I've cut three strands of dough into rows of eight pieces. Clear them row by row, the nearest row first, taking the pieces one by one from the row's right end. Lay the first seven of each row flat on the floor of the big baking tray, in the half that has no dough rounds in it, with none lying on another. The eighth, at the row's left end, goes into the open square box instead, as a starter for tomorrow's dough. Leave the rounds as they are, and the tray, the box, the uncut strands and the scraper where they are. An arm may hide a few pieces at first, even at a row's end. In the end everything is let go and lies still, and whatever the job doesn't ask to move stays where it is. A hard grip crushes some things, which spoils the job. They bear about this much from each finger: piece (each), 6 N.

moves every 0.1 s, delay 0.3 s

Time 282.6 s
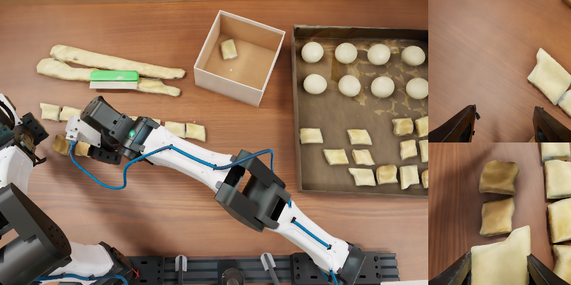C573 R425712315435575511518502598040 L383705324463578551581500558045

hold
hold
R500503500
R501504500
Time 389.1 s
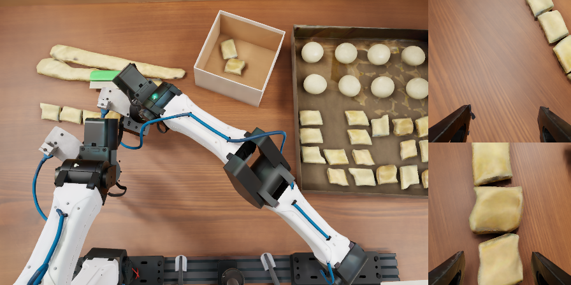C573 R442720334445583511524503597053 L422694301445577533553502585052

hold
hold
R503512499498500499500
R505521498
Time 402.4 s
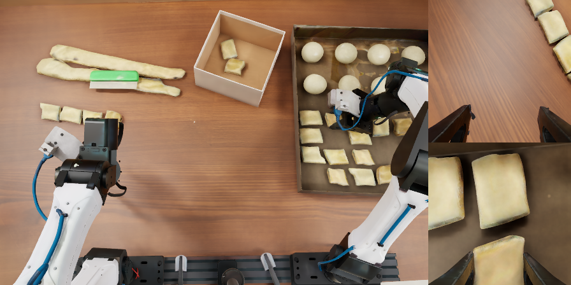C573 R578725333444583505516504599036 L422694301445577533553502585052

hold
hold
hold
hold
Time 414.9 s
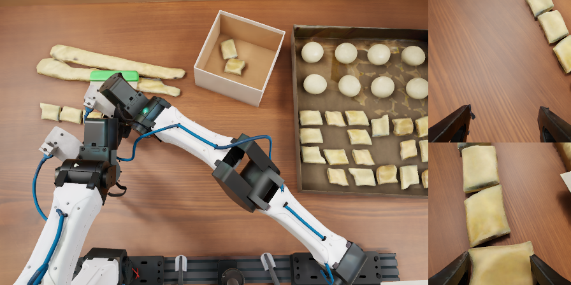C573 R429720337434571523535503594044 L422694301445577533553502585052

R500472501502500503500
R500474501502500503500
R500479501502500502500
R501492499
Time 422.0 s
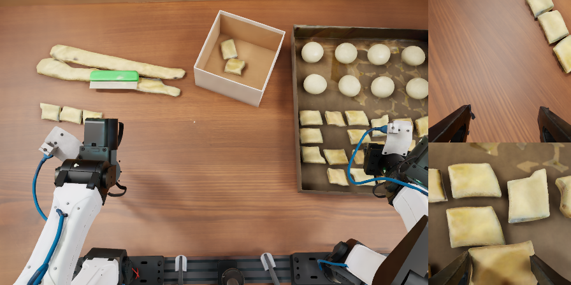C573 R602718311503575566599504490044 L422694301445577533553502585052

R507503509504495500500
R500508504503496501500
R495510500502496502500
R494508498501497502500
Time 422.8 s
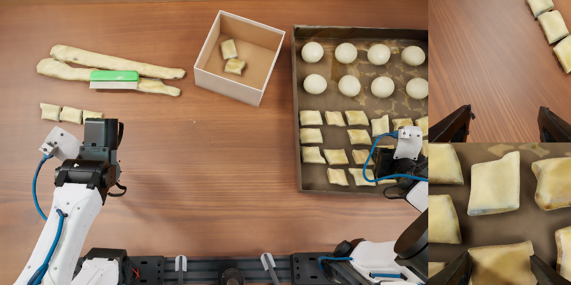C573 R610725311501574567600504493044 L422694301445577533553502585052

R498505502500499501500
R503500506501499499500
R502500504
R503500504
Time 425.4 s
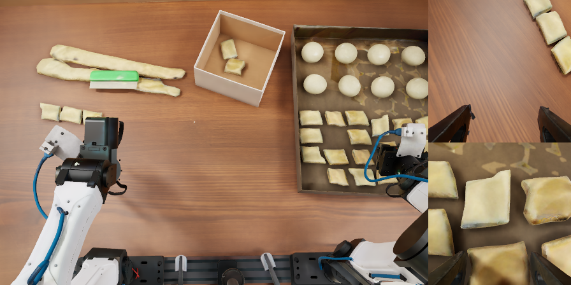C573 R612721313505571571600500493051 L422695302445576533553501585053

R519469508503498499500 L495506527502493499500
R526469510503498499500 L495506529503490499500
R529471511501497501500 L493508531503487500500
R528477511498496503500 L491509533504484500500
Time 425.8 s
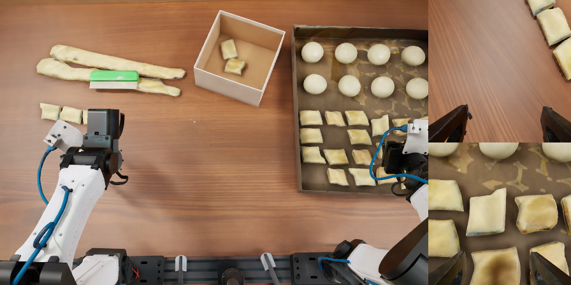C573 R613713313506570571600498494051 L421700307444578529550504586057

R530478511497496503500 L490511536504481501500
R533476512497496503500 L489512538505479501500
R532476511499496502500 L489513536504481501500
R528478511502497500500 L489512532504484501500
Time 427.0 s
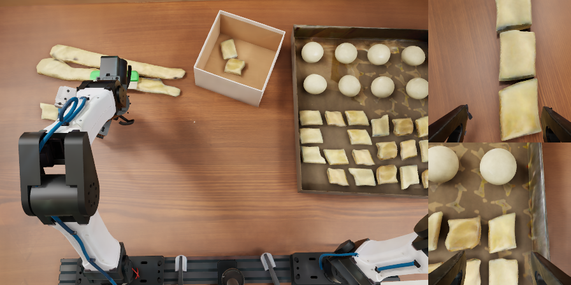C573 R637701319502578562600501496051 L417713333438578511520502598057

R499492502504499502500 L495505511
R499492502504499502500 L495505511
R499492502504499502500 L495503509
R499492502504499501500 L497502506
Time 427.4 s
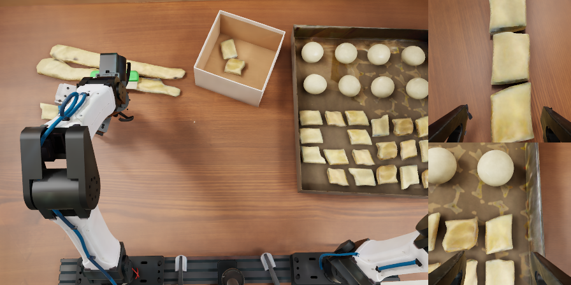C573 R638700319501578562600501496051 L416714336438578511520502598057

R499494501 L497501505
R499496500 L497500505
R500496500 L497500505
R500497500 L497500505
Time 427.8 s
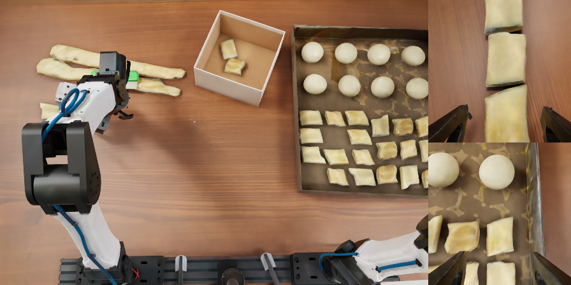C573 R638699320500577564600503496051 L416715337438578510519502598057

R500497500 L497501503
R500497500 L498501501
R500497500
R500498500
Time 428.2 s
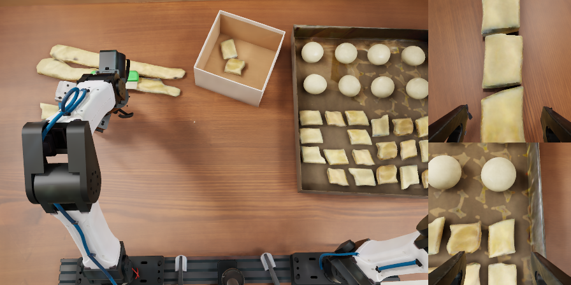C573 R638699320499576565600504497051 L415715338438578510519502598057

R500498500
R500498499
hold
hold
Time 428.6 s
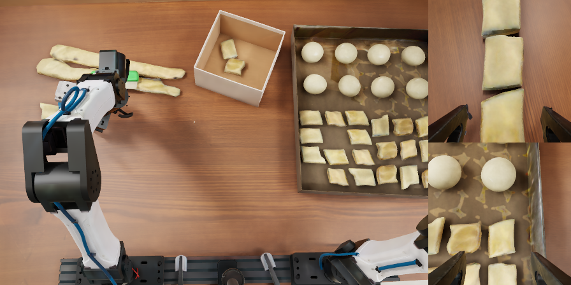C573 R638699320499576565600504497051 L415715338437577510519502598057

hold
R500502499
R500502499
R500502499 L500511496499500500500
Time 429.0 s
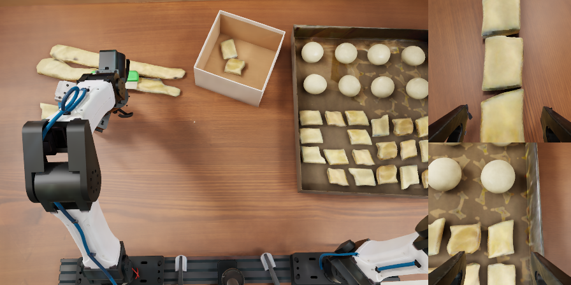C573 R638698320500576565600503497051 L415715338437577510519502598057

R500502499 L500522492497501500500
R500502499 L500527488495501500500
R500502499 L501529483493501500500
R500502499 L500523485494501500500
R500502499 L500517486495501500500
R500502499 L500508491497501500495
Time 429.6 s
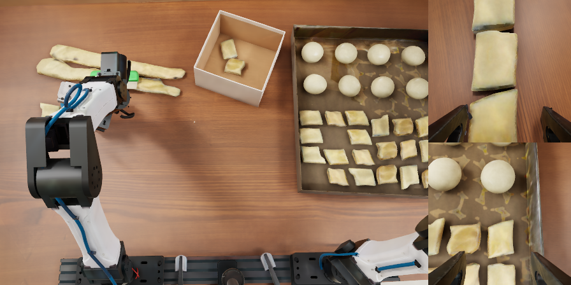C573 R638698320500576565600503497051 L415719339437577512519500598057

R500502499 L500502495498501500495
R500502499 L500502494498501500495
R499502500 L500502494498501500495
L500502494498501500495
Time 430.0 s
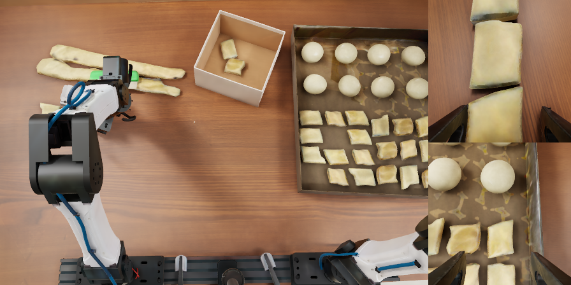C573 R638698320500576565600503497051 L415722339437577512519500598054

R499502500 L500502494498501500495
L501502494498501500495
L501502494498501500495
L501502494498501500495
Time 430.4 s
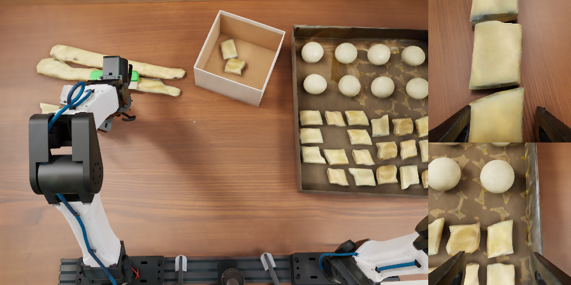C573 R638698320500576565600503497051 L415722339437577512519500598046

L501502495498501500495
L502502495498501499495
L502502496
L502502496
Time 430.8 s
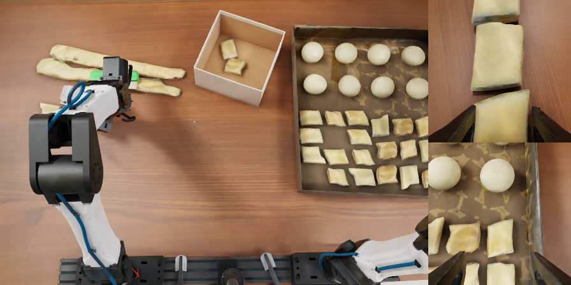C573 R638698320500576565600503497051 L414722339436576512519501598039

L503502497
L502502498
L502502500
L504495501501501498500
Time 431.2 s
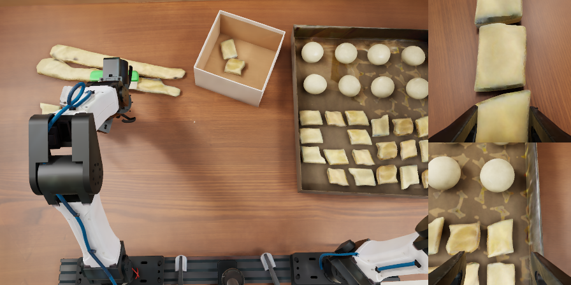C573 R638698320500576565600503497051 L414722338436576511519501598037

L505488502
L504477502504501499500
L502466504507500500500
L500467508508499501500
L498474510507499502500
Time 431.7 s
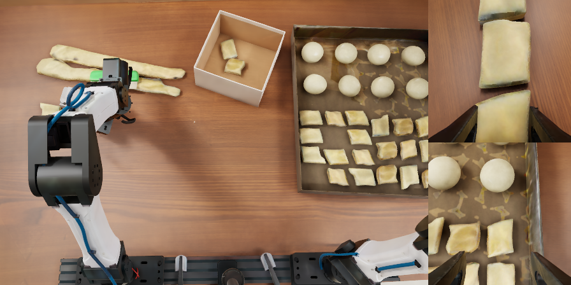C573 R638698320500576565600503497051 L415722337438577510520503598037

L498484509505499503500
L498486509505499503500
L498486509505499503500
L498486508505499503500
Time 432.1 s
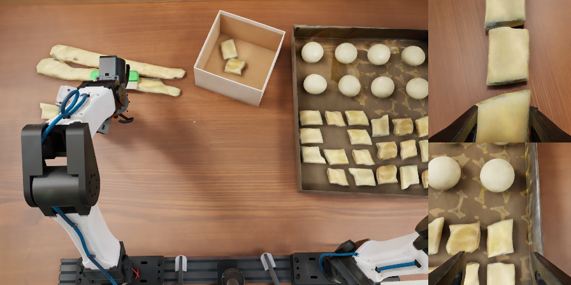C573 R638698320500576565600503497051 L416717336439578512520500598037

L498486508505499503500
L498487508505499503500
L498489507504499502500
L499492506503499502500
L499495505
L500497503
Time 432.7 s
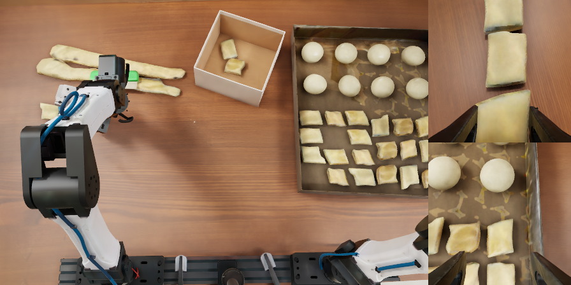C573 R638698320500576565600503497051 L415715336438577513520499598037

hold
hold
hold
L508499500500504499500
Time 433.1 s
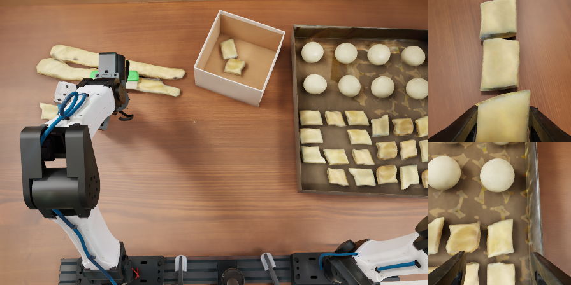C573 R638698320500576565600503497051 L415713338437576515520497598037

L517498499500507499500
L528497497499513499500
L536501493497518500500
L540505488494522500500
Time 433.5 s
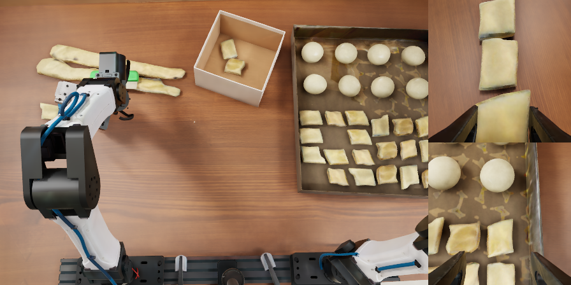C573 R638698320500576565600503497051 L416712338437576516520496598037

L542507487493524500500
L542507487493526500500
L543507487493527500500
L543507487493527500500
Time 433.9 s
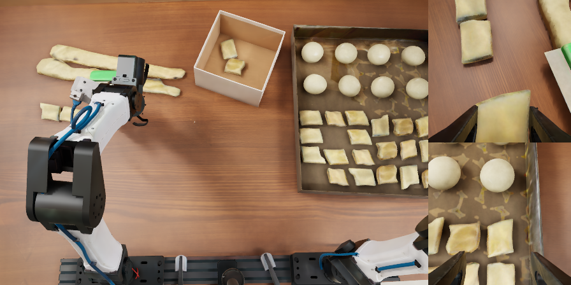C573 R638698320500576565600503497051 L430708339441575531540493592037

L544508487493527500500
L544508487493527501500
L543509487492528501500
L543509488493528501500
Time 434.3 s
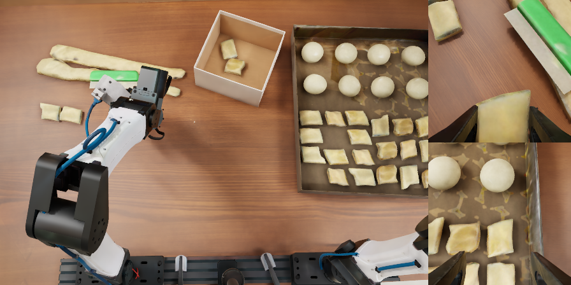C573 R638698320500576565600503497051 L443705338449574544560493580037

L543509488493528501500
L544509487493528502500
L544510487493528502500
L544510487493528502500
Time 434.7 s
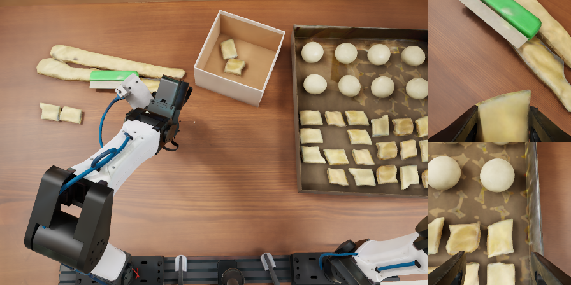C573 R638698320500576565600503497051 L458703336462574555579494562037

L543510487494528502500
L544509487494529502500
L544509487494529503500
L544509487494529503500
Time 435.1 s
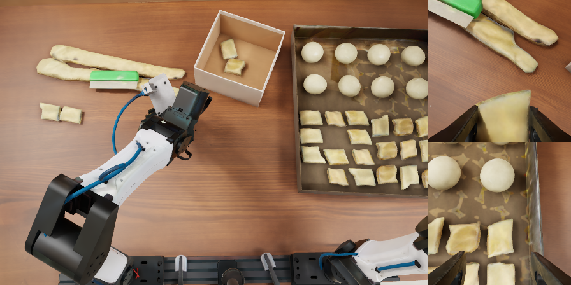C573 R638698320500576565600503497051 L472701335477575563592495539037

L546506489496529502500
L548504492497529501500
L550502494497530501500
L551500495497530501500
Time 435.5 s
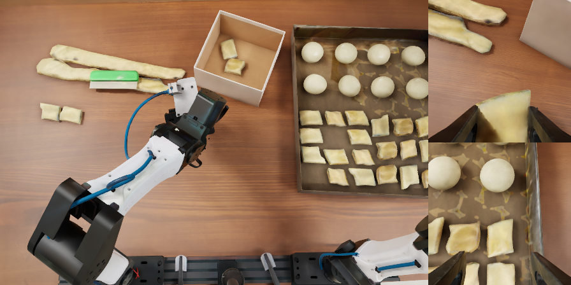C573 R638698320500576565600503497051 L486701331493576565599498514037

L552502495497530501500
L552507494496530502500
L552510493496530502500
L552510492496531502500
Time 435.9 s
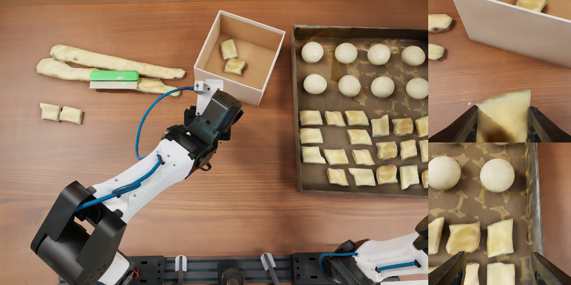C573 R638698320500576565600503497051 L500697329510575565599498487037

L552509492496531502500
L552509491496531502500
L552510490496531502500
L551511488496532502500
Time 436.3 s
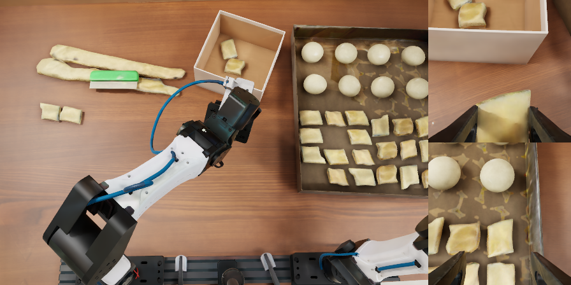C573 R638698320500576565600503497051 L515695328526575560593499462037

L552512488496532502500
L552512488496532502500
L552513488497532502500
L552515487497532502500
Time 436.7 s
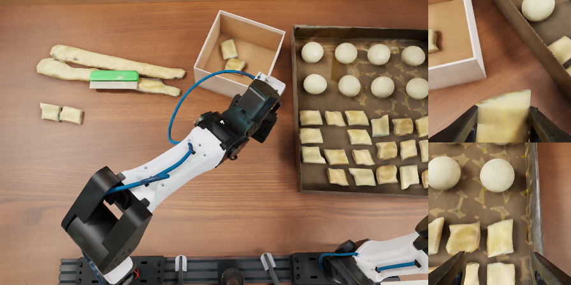C573 R638698320500576565600503497051 L529692327540576552580500439037

L552517486497532501500
L552518486497533501500
L551519486497533501500
L551520486497533500500
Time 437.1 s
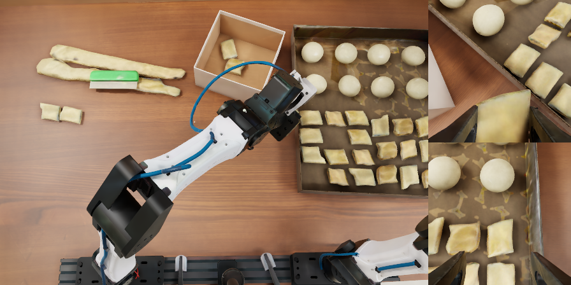C573 R638698320500576565600503497051 L544691326550577539561501421037

L551521485497532500500
L548529485497531499500
L545536485497530499500
L539544485497527499500
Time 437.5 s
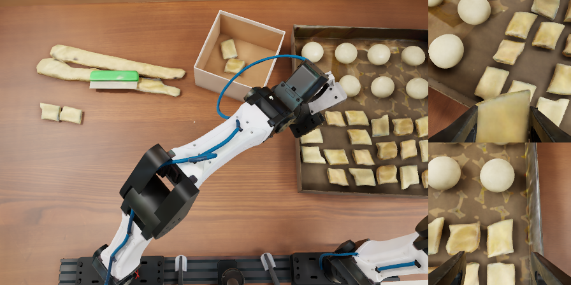C573 R638698320500576565600503497051 L558692325557578524537501407037

L536547486497525499500
L531546486496520499500
L528543486496516499500
L524538488496512498500
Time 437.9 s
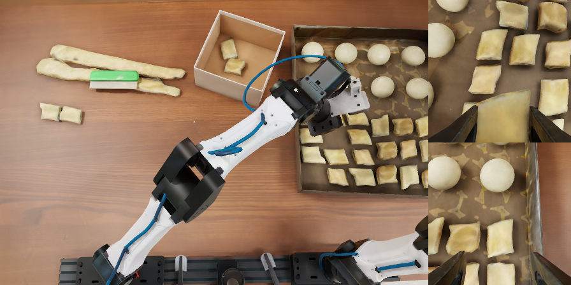C573 R638698320500576565600503497051 L571698323561578510514502401037

L522536490497510498500
L510542487495508500500
L500549485493506503500
L495552484491506504500
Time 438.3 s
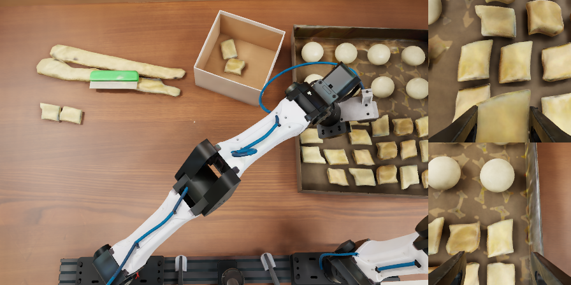C573 R638698320500576565600503497051 L579706322563578504503503400037

L493547484491505505500
L496544486492505503500
L496546486493505503500
L496546486493505503500
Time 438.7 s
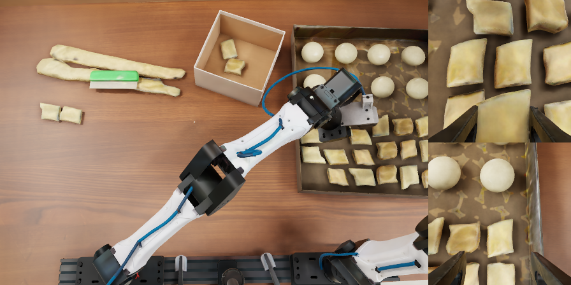C573 R638698320500576565600503497051 L580711321562578503502502400037

L495545486492505503500
L499531489494505501500
L502521492496505499500
L502521492495505499500
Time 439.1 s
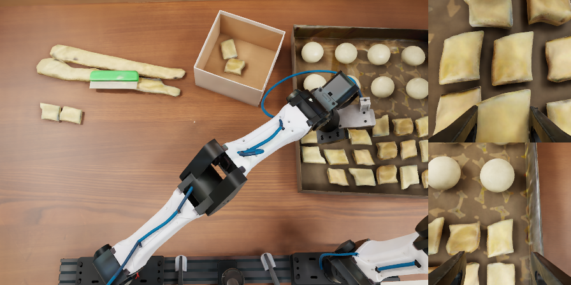C573 R638698320500576565600503497051 L580714321562579502502502400037

L501522492495505499500
L501522491495505500500
L500522491495505500500
L500522491495505500500
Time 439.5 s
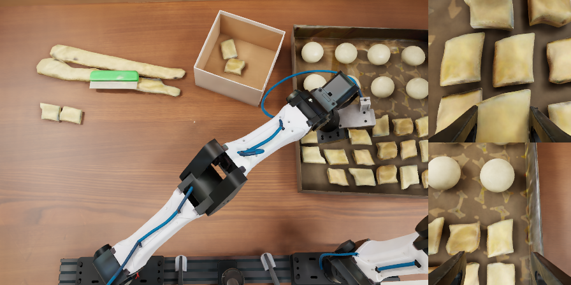C573 R638698320500576565600503497051 L580714321562578503502502400037

L500522491495505500500
L500522492495504500500
L499519494496503501500
L498512497498502501500
L499504499
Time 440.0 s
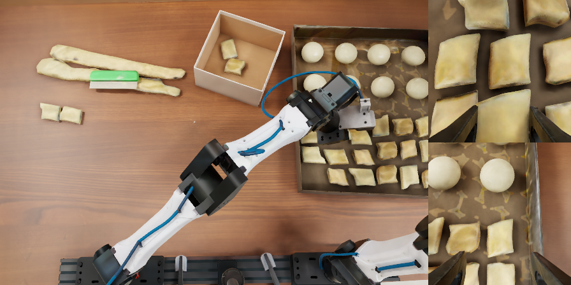C573 R638698320500576565600503497051 L581716320563578500499501400037

hold
L499499501
L498499502
L499499501
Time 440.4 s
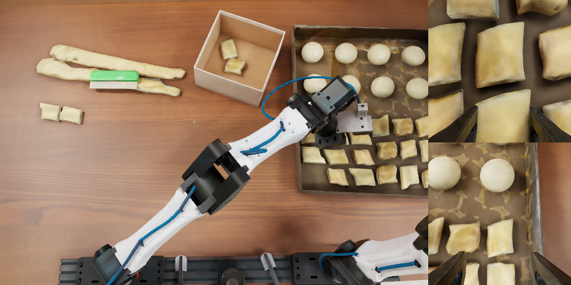C573 R638698320500576565600503497051 L581720319562578496497498400037

hold
L499499500500499500509
L499499501500499500509
L500493501500499499505
L502484502501499498500
L502475502502499497500
